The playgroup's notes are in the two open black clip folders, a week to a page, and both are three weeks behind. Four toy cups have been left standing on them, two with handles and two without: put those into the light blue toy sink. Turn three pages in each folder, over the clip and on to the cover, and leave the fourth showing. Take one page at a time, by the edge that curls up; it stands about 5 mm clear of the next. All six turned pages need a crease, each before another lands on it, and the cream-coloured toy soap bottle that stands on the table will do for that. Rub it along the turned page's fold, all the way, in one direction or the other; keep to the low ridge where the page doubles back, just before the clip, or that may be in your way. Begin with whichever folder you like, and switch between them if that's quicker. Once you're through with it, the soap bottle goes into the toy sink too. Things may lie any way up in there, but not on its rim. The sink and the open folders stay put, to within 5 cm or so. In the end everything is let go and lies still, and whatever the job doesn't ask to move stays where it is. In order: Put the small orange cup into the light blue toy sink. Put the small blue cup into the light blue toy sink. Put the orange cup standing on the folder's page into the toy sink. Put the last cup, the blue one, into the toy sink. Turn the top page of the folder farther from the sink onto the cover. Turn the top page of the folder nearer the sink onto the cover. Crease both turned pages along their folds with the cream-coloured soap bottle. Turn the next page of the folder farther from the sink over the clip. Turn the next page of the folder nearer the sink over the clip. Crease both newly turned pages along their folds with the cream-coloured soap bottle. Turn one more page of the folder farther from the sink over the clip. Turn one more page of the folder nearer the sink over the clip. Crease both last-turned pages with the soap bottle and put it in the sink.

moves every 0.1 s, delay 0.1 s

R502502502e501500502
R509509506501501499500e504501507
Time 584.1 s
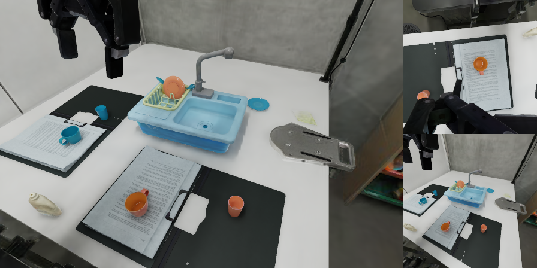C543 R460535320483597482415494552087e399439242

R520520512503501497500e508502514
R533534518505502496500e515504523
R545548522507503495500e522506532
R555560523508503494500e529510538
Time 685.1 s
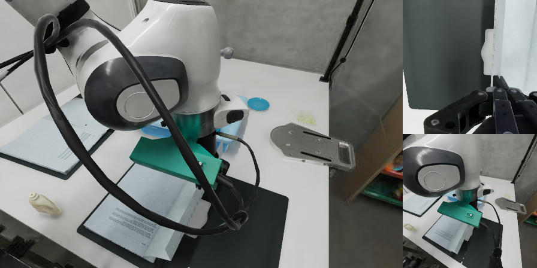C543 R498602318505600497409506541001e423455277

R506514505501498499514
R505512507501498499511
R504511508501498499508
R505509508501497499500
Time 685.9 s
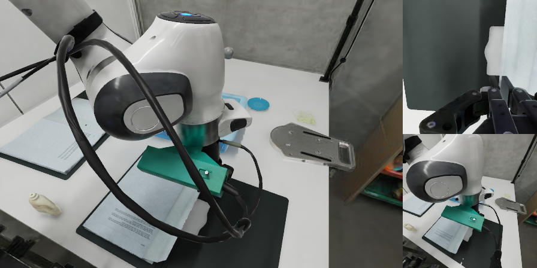C543 R499605319505600497409506540011e425458279

hold
R499498500
R500484499500500500540
R501470498500500500540
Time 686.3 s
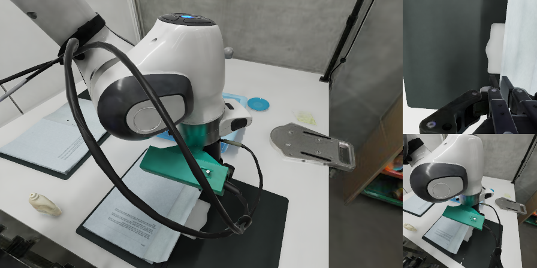C543 R500606320506600497408507540013e425458280

R502457496500500500540
R499448494500500501540
R496457493499500502540
R493471492499501502532
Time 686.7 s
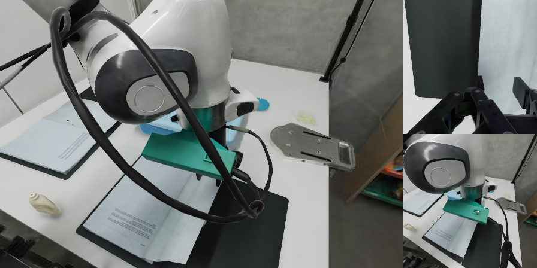C543 R503597321508600499408508539046e423456278

R492485491498502502522
R491494490498502502513
R491497490497502502500
R492497490497501501500
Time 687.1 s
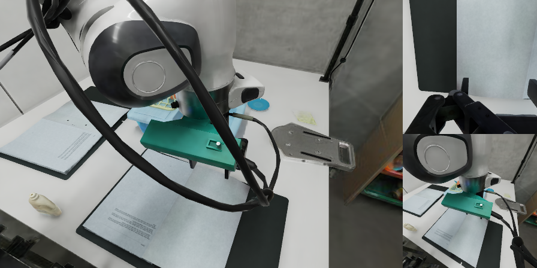C543 R503592321507600499408506539073e421453274

R493496492
R494496494
R495496497
R497496498
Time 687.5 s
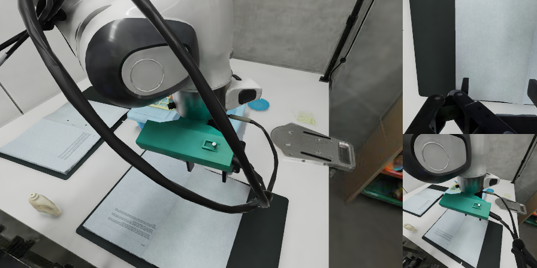C543 R501592319506600497408507539073e420452274

R499498499
hold
hold
R501501501
